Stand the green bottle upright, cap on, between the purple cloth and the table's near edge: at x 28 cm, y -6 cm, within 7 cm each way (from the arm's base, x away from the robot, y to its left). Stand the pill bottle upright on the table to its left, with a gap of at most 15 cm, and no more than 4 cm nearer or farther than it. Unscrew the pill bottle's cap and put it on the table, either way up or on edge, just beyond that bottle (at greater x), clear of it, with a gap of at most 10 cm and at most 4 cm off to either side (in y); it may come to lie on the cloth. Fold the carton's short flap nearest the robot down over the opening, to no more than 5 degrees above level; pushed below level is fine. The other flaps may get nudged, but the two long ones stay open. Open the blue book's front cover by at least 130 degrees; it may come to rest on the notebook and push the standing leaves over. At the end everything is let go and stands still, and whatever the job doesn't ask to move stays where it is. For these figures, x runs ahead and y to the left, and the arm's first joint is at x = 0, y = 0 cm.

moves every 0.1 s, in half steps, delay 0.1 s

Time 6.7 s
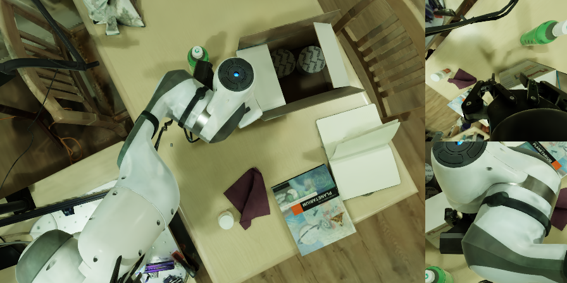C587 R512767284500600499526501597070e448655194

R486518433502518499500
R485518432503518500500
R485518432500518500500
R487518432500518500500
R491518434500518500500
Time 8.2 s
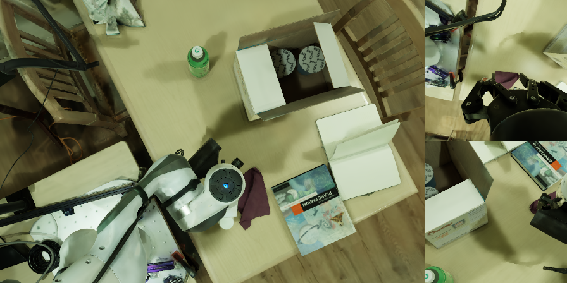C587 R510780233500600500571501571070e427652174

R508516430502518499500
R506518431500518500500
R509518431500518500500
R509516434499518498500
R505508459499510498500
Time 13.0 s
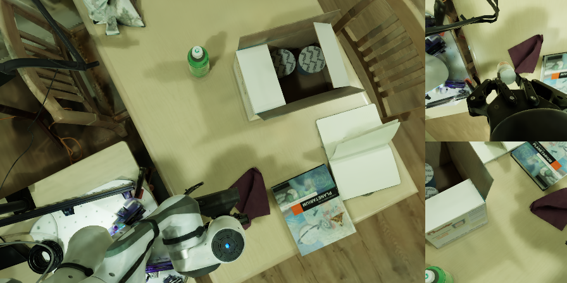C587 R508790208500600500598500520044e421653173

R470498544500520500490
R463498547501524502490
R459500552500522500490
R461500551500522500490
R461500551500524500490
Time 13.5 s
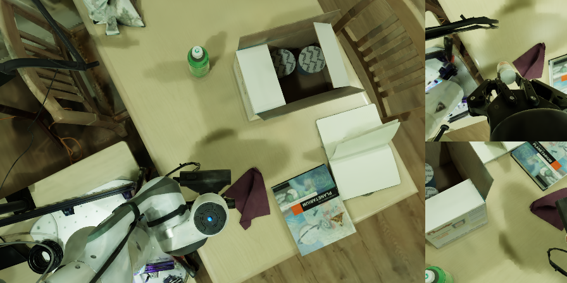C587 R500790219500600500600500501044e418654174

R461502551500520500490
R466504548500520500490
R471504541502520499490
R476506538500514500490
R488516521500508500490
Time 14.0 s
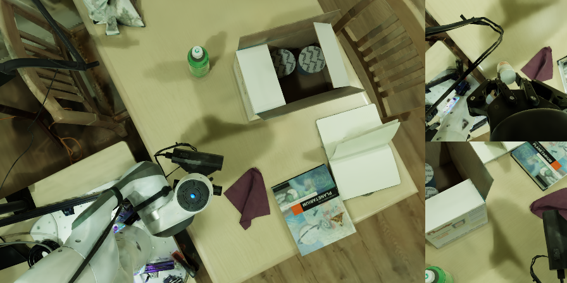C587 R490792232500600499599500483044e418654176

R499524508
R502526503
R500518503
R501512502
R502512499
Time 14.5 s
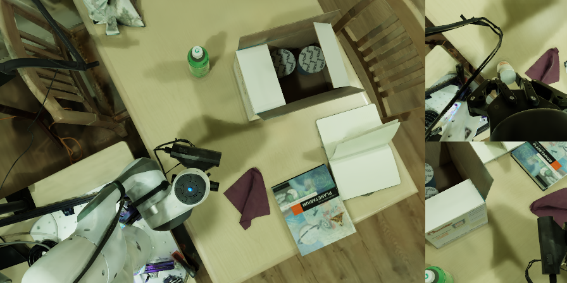C587 R490797232500600500598500482044e423653179

R502510499
R501510502
R501512502
R503510500
R502506499
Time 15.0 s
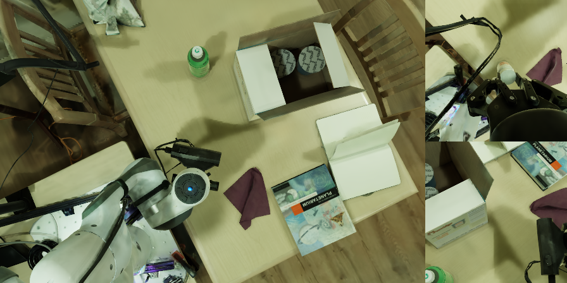C587 R490800233500600500598500482044e425653181

R500506497
R500506497
R500506497
R500506497
R500506497
R500506497
R500506497
R500506497
R500506497
R500506497
R500506497
R500506497
R500506497500454500490
R500506497500406500490
R499506496501394502490
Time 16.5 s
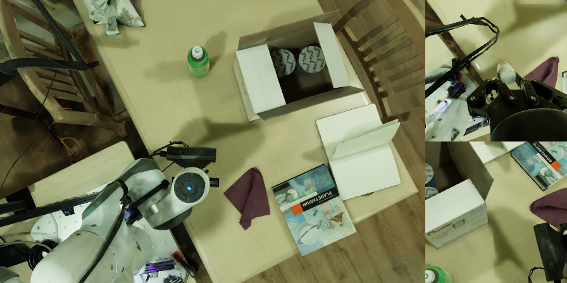C587 R491800233501600500598500519044e426653180

R498506497500394500490
R496506495500394500490
R496506495498396501490
R498506494500396503490
R498506494500394503490
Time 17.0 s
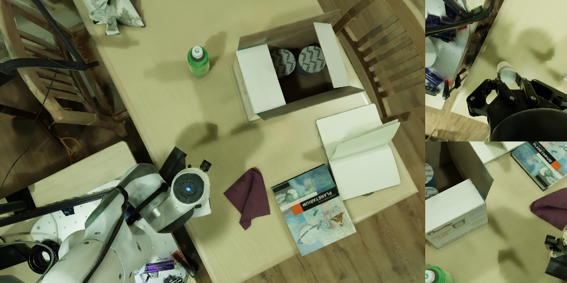C587 R491800233501600500535500594044e429652177

R498502494500440503490
R496500495498488501490
R495490496
R496482495
R500468497
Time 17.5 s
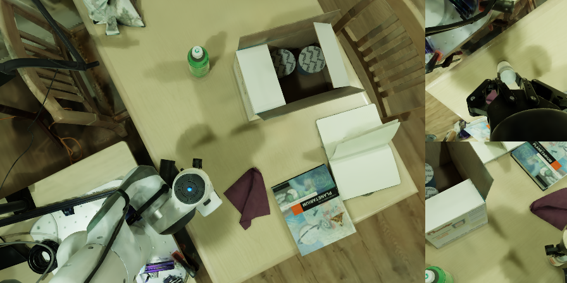C587 R490798233500600500509500600044e429652174

R499466498
R499464498
R499464498
R500478500
R500492500
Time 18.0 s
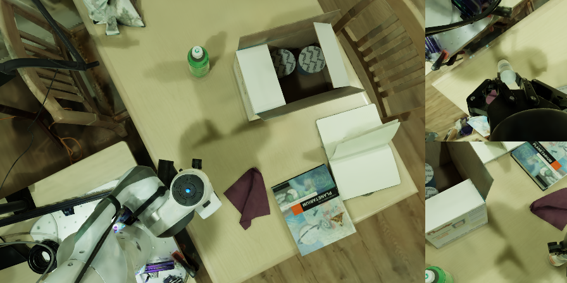C587 R490790232501600499509501600044e423653169

hold
hold
hold
hold
hold
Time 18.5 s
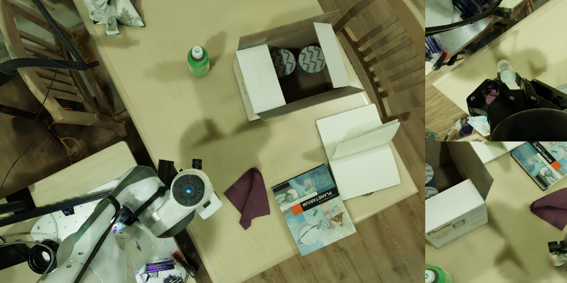C587 R490791232500600500509500600044e424653170

hold
R517500510501496502490
R533500518500492500490
R553506528500490500490
R562512531500488500490
R562512531500488500490
R553530525500496500490
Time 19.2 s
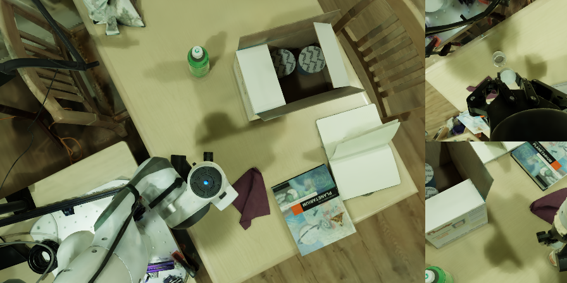C587 R503792239500600500499500600044e435652178

R541548522499506498490
R541560519499510498490
R532560516499514498490
R517556510500518500490
R505550504500516500490
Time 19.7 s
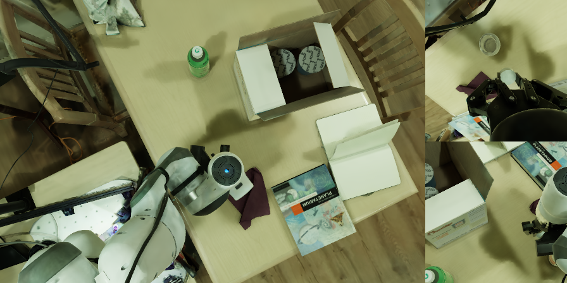C587 R511806243500600500510500599044e451655191

R506540505500512500490
R508520504500506500490
R504518502499506498490
R503518500499506498490
R501524502502504499490
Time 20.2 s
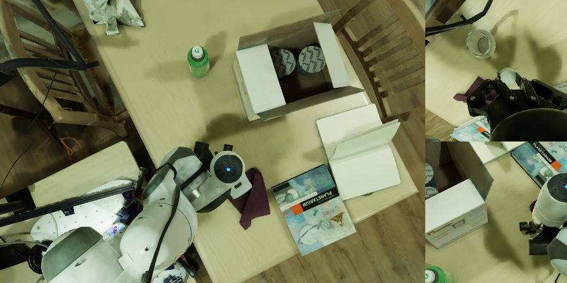C587 R512813244500600499518501598044e458658196

R504520502502504499490
R503512500
R501512502
R501514502
R501518502
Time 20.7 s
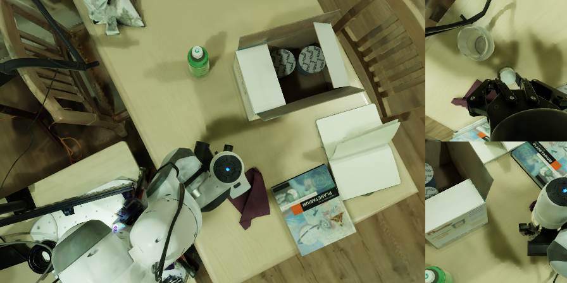C587 R512816244500600500520500598044e461659198

R501510502
R501504502
hold
hold
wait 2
R500498500500502500517
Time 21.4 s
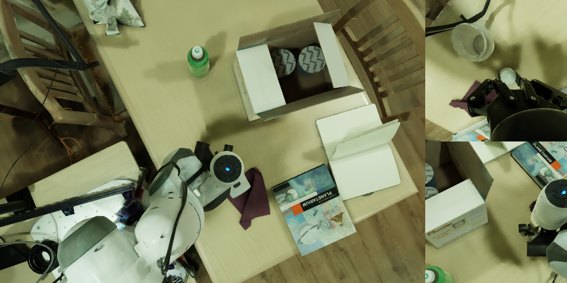C587 R512818244500600500520500598044e462660200

R500496500500502500517
R500496500500500500517
R500498500500500500510
hold
hold
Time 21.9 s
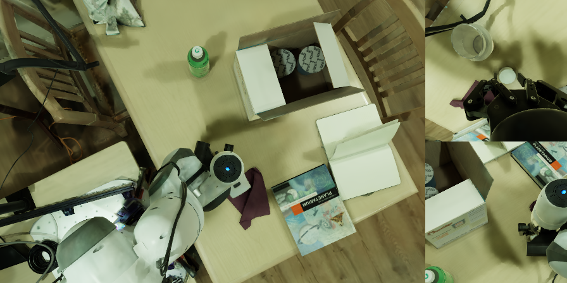C587 R513817244500600500520500598060e460659198

hold
R499480498
R499462498
R492430516498498501500
R486416535
R479418563500496503500
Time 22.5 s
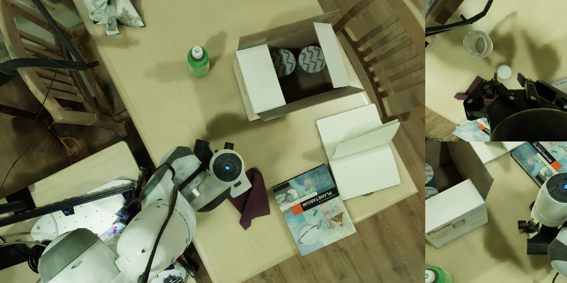C587 R512805248501600500519500598060e454656194

R475430578
R475440588
R476436585500498500500
R476432582
R476434582498498501500
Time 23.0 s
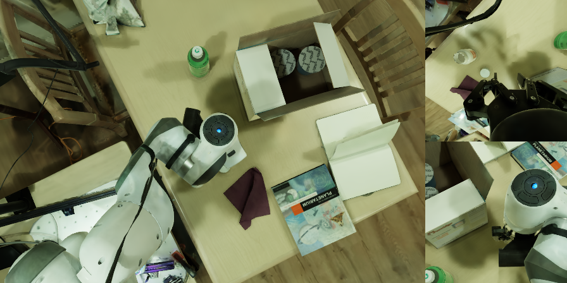C587 R505786270501600501516499599060e446654192

R476434585498496501500
R477436584
R479436583498498501500
R479436583498496501500
R478434585
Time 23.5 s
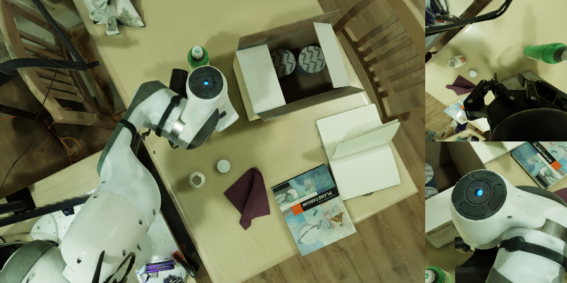C587 R498767294500600500513499599060e446655196

R477436584498498501500
R480452574
R486466565498498501500
R486474562
R490482540
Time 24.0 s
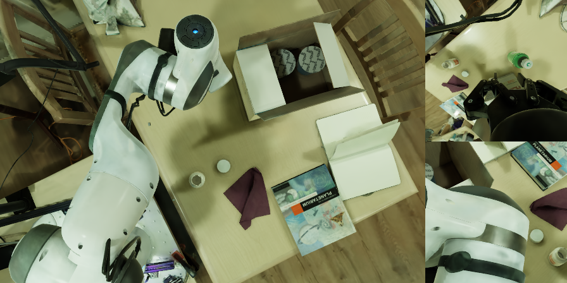C587 R494756311500600500511500599060e449658203

R490496534500498500500
R492508536
R489510545
R493508538
R496502525
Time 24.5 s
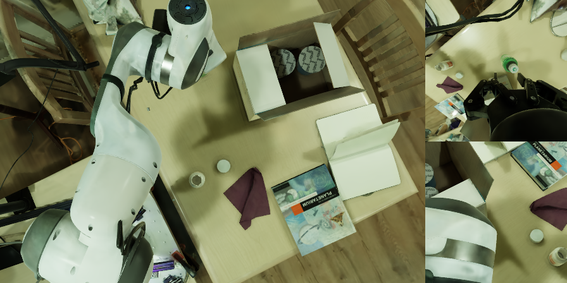C587 R491757321500600501510499600060e452661210

R495500516498498501500
R495504514
R498506514
R496508515
R495508514
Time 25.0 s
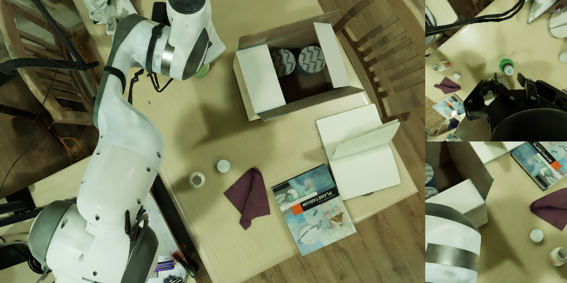C587 R490758324500600500509500600060e454663213

R496508515
R499506513
R499502508
hold
hold
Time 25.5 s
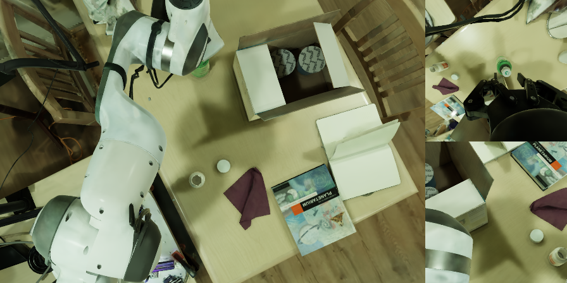C587 R489759326500600500509500600060e455664215

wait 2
R505512504
R509526506
R509538508
R506536508
R504528505
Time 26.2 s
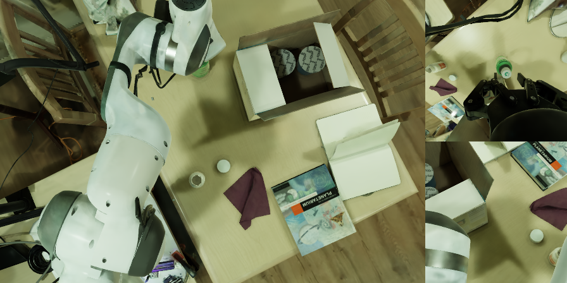C587 R491765327499600499509501600060e456666217

R502522503
R504518502
R501516502
R501516502
R501516502
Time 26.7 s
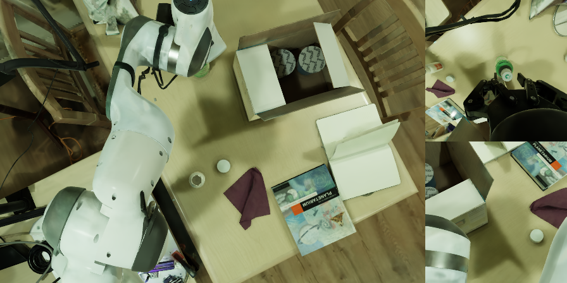C587 R491770328499600499509501600060e457667218

R501516502
R501510502
R498506501502500499460
R501504502502500499460
R500502500500500500460
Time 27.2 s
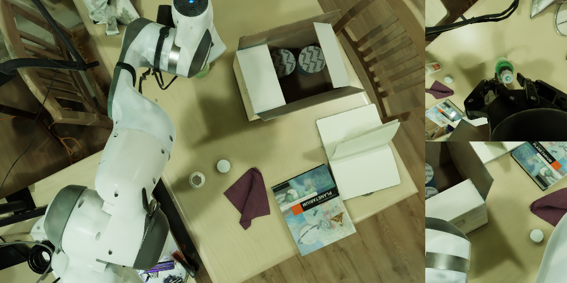C587 R491772328500600500509500600047e458667219

R502500499500500500460
R500500500500500500464
R500500500500500500470
R500500500500500500470
R500482500500500500470
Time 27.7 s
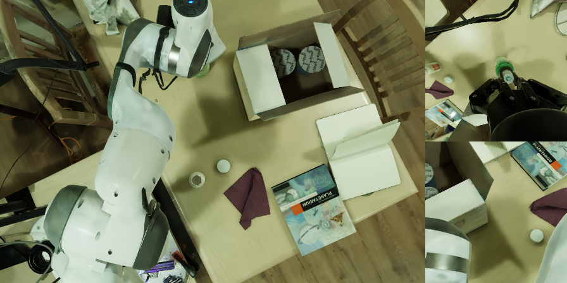C587 R491771328500600500509500600030e456665216

R502462499
R510440470
R518432440
R523458423
R520484429
R518498437
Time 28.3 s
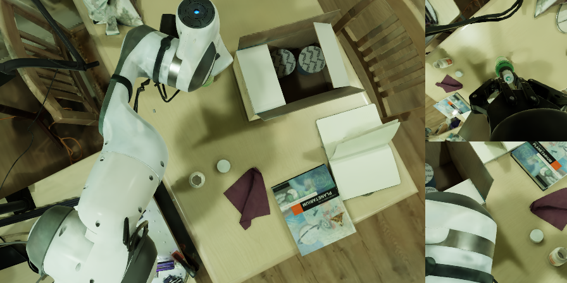C587 R496761314500600499509501600030e453660208

R513494461
R512486459
R513488451
R522488429
R515488457
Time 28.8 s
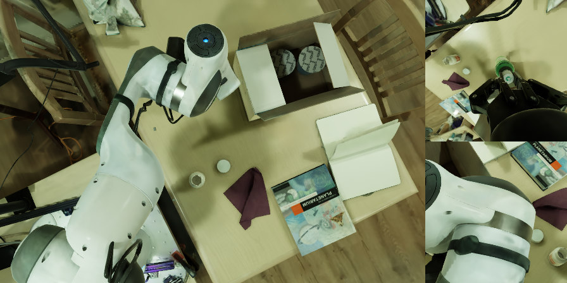C587 R501759298500600499509501600030e447656198

R510490463
R514492452
R526488427
R514488455
R508492464
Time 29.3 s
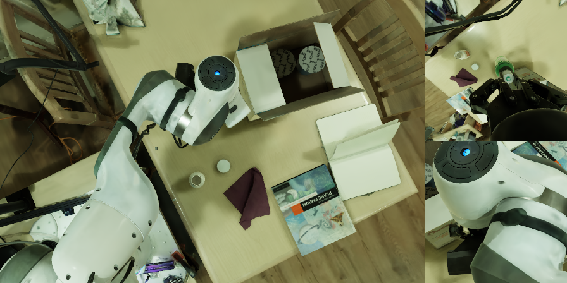C587 R505758286500600499509501600030e443654190

R514492452
R526488427
R514488455
R508492464
R516492454
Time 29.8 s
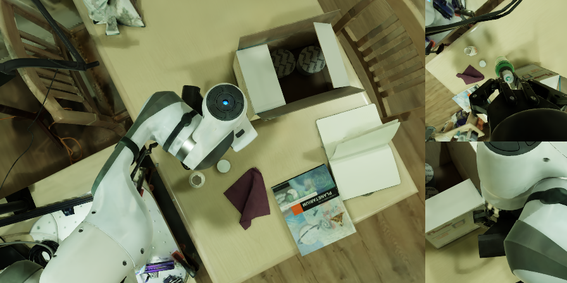C587 R508757274500600499509501600030e438652183

R527486428
R513488453
R507490462
R514490452
R526486427
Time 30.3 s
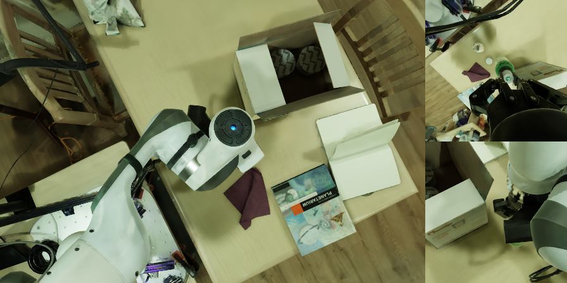C587 R513755260500600500509500600030e433652178

R514490452
R505494459
R507496448
R514492425
R509492451
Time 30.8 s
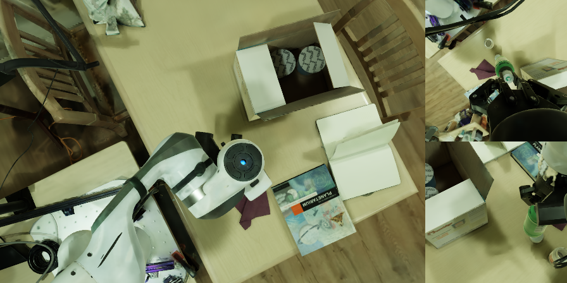C587 R517754243500600500509500600030e428653172

R500498460
R498502447
R498500422499502498490
R499496451
R493500460
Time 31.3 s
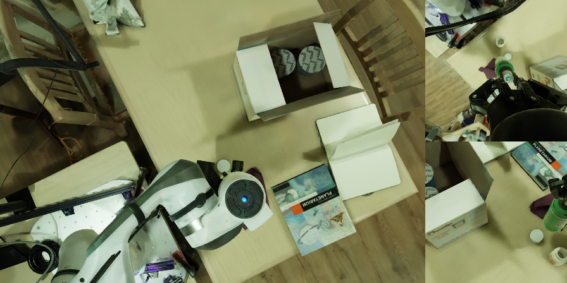C587 R516755230500600500510500599030e420654166

R489506448
R484510425
R490502453
R489504461
R484508452
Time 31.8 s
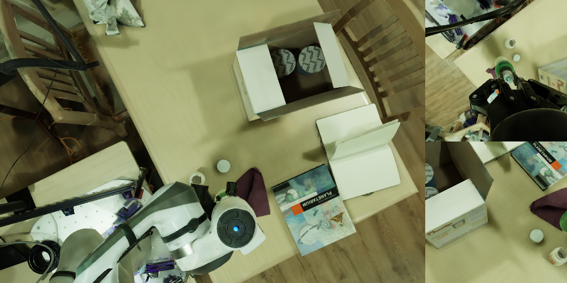C587 R513757218500600500510501599030e412657160

R475514429
R484506455
R488504459
R485508449
R479512434
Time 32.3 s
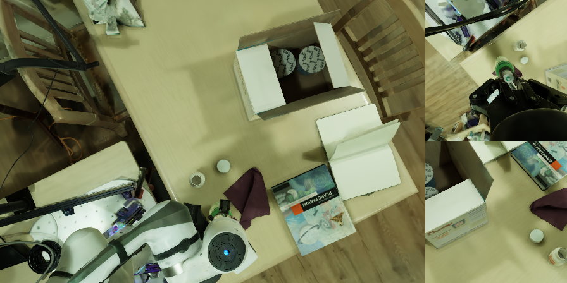C587 R508761204499600499510501599030e404661157

R485506459
R495510479
R497518482
R496524478
R499512486
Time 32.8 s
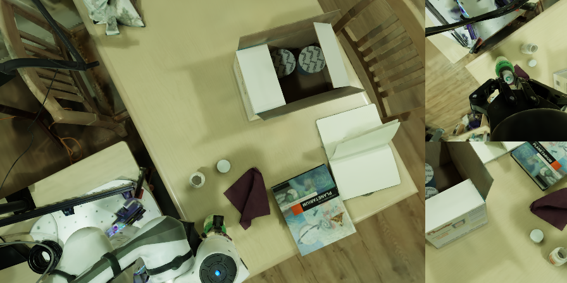C587 R505767196499600500510501599030e398664155

R502508493
R503508498
R503514498
R506512498
R506504498
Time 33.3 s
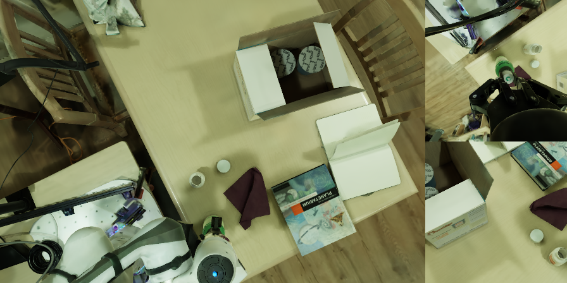C587 R504770195500600500510500599030e398664155

R504504499
R503506498
R503508498
R506504498
R503500498
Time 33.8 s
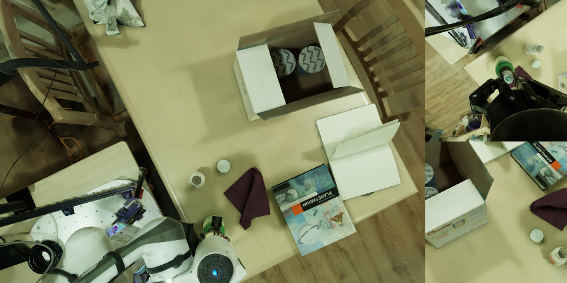C587 R505772195500600500510500599030e399663156

hold
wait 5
R502498499500500500526
R502496499500500500526
R500496500500500500526
R498500501501500502518
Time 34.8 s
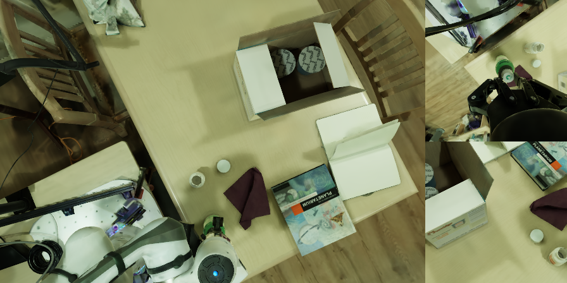C587 R505771195501600500510500599048e399663156

R496502501501500502508
R496502501
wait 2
R498482501
R498462501
R520460497502510499500
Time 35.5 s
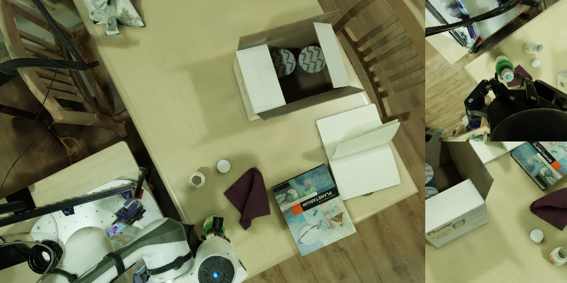C587 R506766195501600501512499599056e401662157

R541472495503520498500
R557510493504524495500
R560534493504524495500
R552544494504522495500
R554540493505522496500
